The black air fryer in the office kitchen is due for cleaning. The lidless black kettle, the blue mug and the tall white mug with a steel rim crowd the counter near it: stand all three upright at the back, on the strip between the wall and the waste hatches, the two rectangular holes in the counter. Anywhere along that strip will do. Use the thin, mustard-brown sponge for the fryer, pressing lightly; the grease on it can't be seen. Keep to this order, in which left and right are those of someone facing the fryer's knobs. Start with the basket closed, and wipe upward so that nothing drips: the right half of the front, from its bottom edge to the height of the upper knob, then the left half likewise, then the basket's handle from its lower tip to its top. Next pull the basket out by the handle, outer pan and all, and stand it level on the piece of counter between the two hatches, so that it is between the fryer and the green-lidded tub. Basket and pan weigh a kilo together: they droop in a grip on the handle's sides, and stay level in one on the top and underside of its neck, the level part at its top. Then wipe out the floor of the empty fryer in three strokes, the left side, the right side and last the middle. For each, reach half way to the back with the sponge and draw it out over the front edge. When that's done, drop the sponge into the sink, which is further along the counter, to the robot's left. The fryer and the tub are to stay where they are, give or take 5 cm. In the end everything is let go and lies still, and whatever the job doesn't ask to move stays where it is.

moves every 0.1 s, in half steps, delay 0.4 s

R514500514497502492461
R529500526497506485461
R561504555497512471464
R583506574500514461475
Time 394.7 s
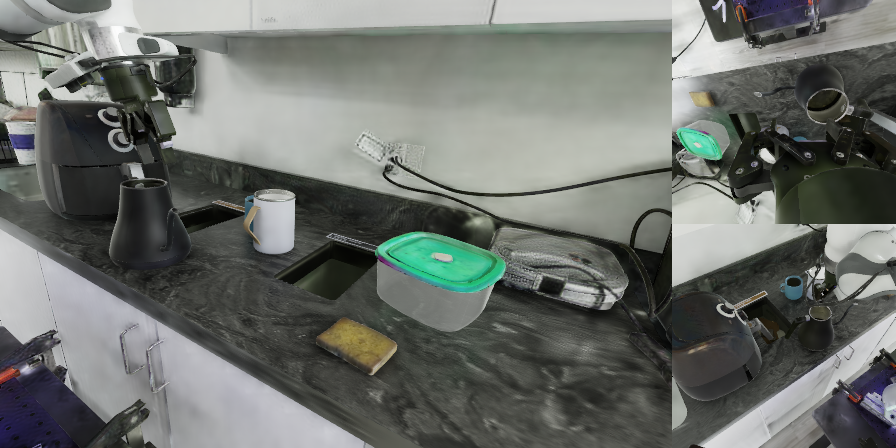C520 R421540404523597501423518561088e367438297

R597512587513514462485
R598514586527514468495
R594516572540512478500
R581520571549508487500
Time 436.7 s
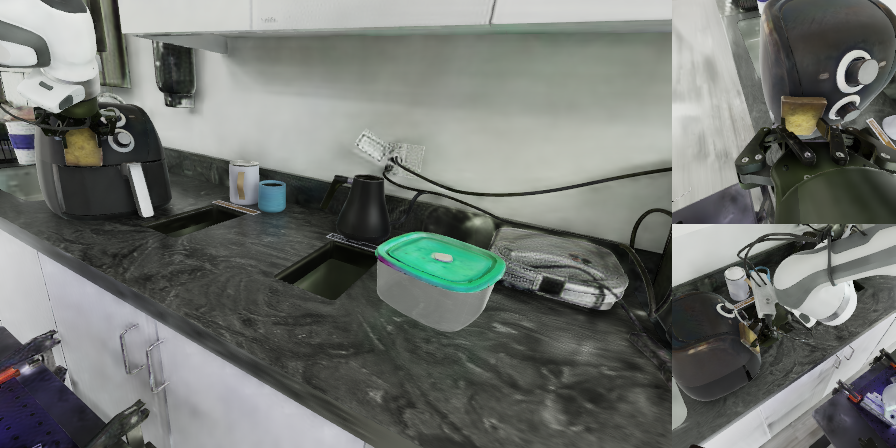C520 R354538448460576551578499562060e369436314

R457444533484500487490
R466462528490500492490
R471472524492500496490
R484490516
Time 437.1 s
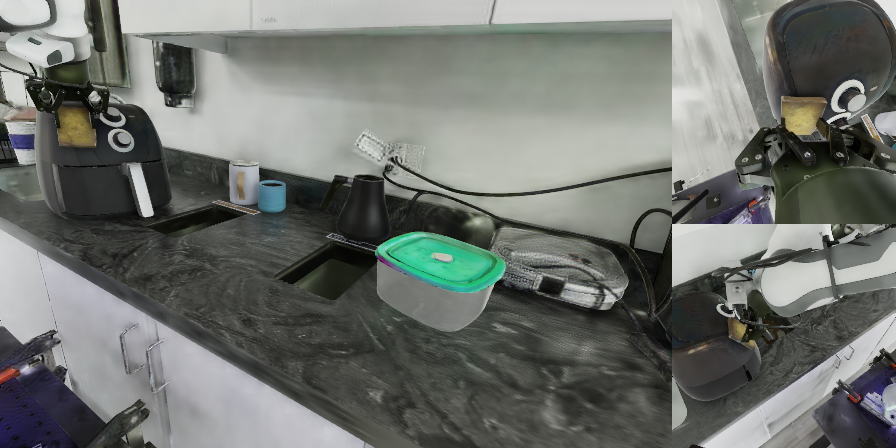C520 R350527451470588537578500563060e366437313

R491496508
R494498506
R495498503
R495498503
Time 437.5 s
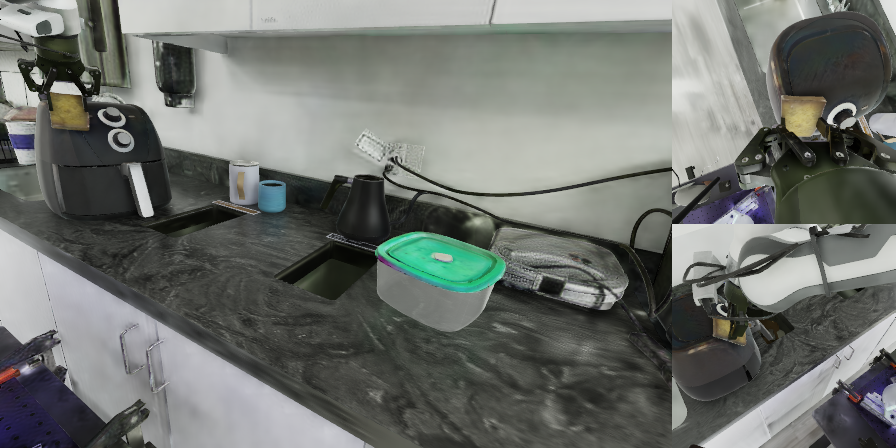C520 R345520455476592530578500563060e367437318

R495498503
R495498503
R495498503
R502498499506500506490
R508496494510498508490
R524496482517496515490
R536496471522494519490
R554506469526490521490
R559516470523488520490
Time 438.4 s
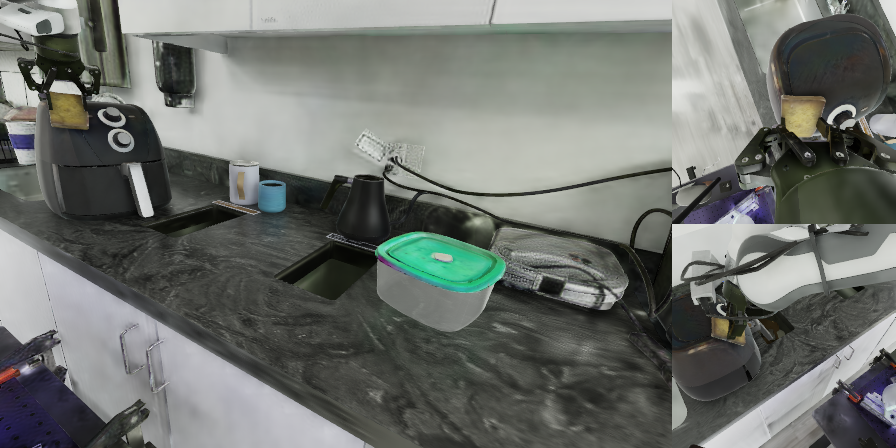C520 R344520455474591531577500563060e367437317

R570530475521488520490
R576536478519486518490
R578546479518486519490
R580550483518486519490
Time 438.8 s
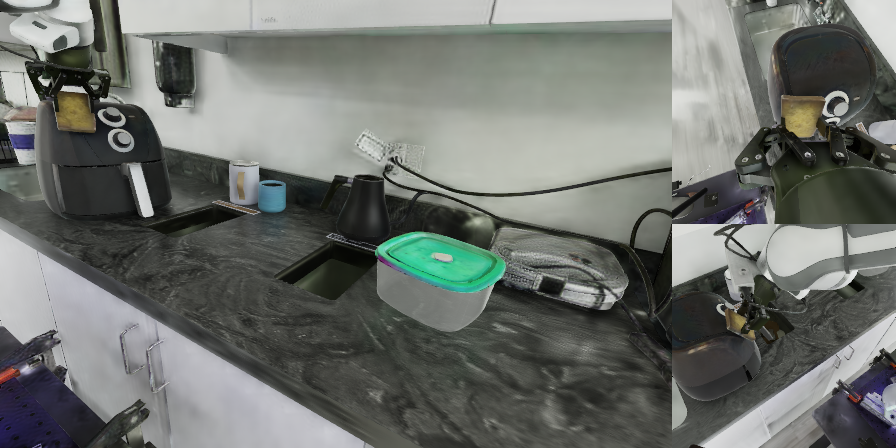C520 R353521450461581543574500568060e366437309

R585568491514486514490
R585580498509488511490
R578598513503490505490
R575604519503492501490
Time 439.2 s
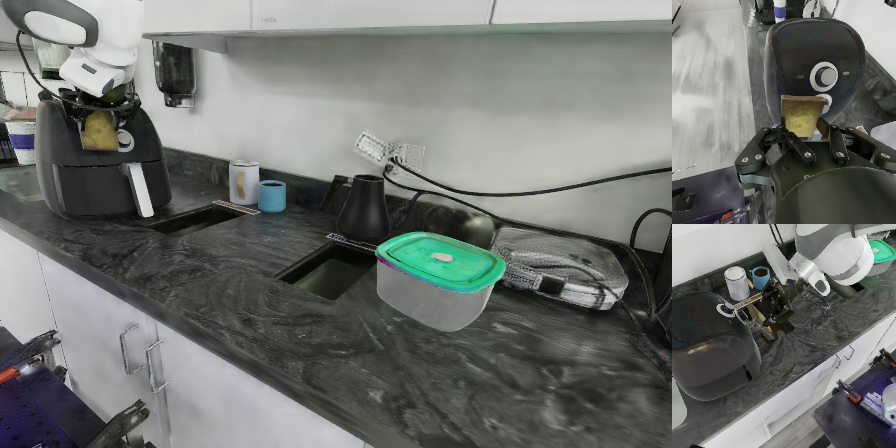C520 R369530444446569548567501574060e373436311

R549604515
R530598509
R506580508501500497490
R498568511
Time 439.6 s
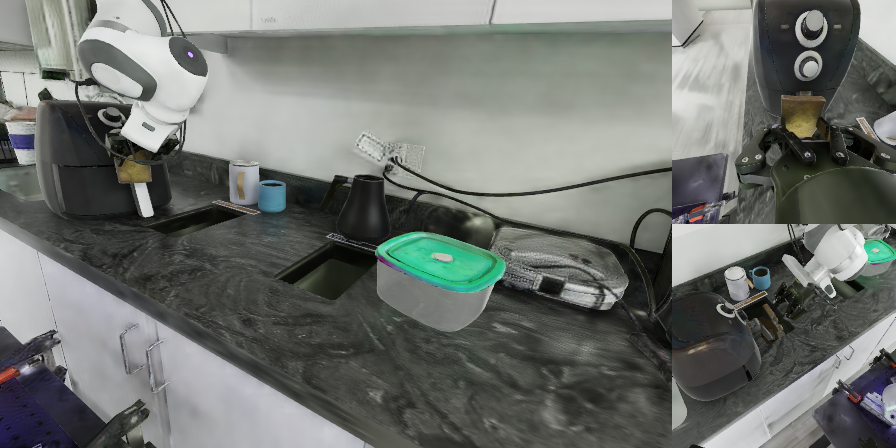C520 R386548444438563547561501580060e386436327

R485542517
R482522519
R480508523
R478508522
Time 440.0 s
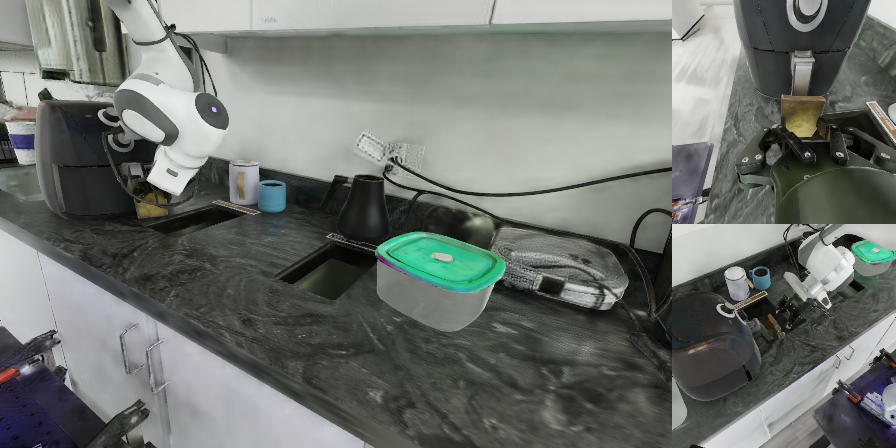C520 R391568445437563546559501581060e396441342

R484508516
R491504511
R489500509
R491500508
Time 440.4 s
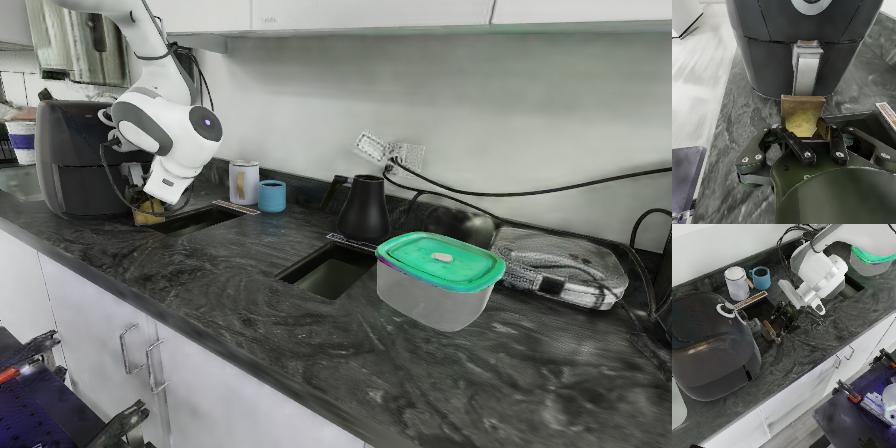C520 R387573449438563546559500581060e398444347

R492500506
R492502506
R492502506
R492502506
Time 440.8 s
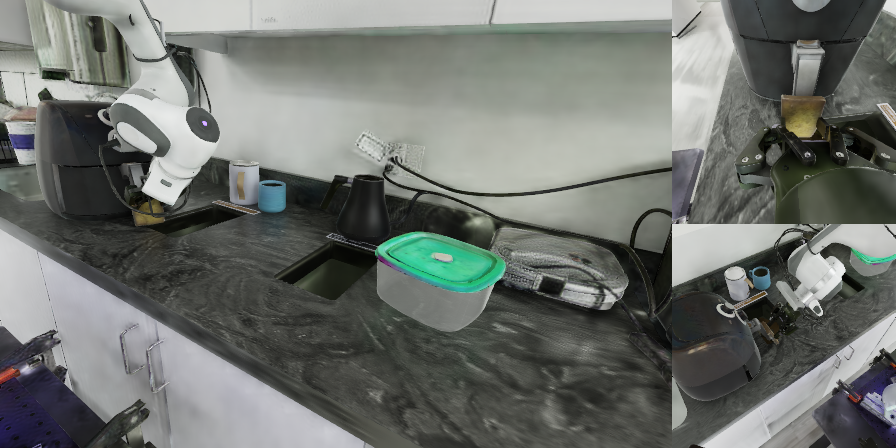C520 R386574450438564546560500580060e398444348

R492502506
R492502506
R490494507500498500490
R487486509
R483470511497498499490
R480458513
R480450513498500497490
R481452511
R481454511
R481454511499498498490
